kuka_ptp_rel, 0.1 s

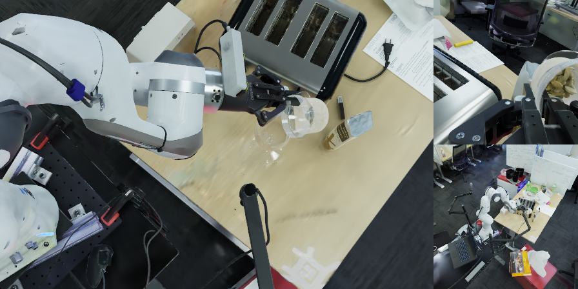R joints -2 14 -15 -137 -143 137 -30, 574 -262 261, 68 -66 -32, -63 -75 22, 11. Camera 226 -383 1312, 16 15 -98, 70 -71 0

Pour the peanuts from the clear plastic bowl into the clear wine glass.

GRIP(10.9)
